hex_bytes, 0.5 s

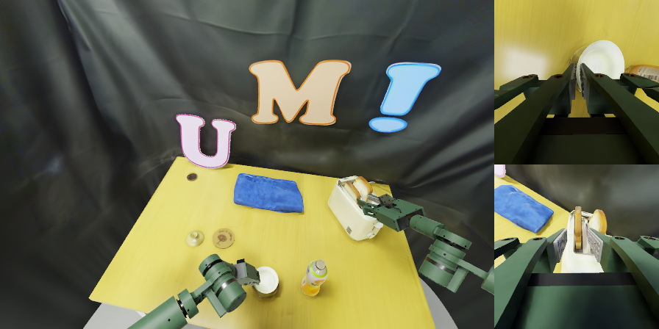R 443 696 550, -10 59 80, 92 -25 30, 35. L 28 876 326, 33 91 23, 93 -36 6, 7. Base. Camera 923, 0 68 73, 100 0 0

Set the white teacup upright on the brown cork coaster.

8008008008008008009888D48526508047F37FCFBF800800800
